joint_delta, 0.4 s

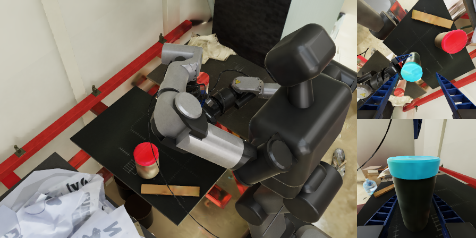R joints -20 -28 29 -95 73 -43 7, 365 81 102, 22 97 -11, 97 -23 0, 79. L joints 54 158 81 -99 -57 -79 70, 357 111 248, 0 0 -100, 62 79 0, 101. Camera -157 756 1295, 38 -46 -80, -77 -64 0

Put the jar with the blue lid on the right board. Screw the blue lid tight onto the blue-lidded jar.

R606448452406485527496460 L500500500500500500500501
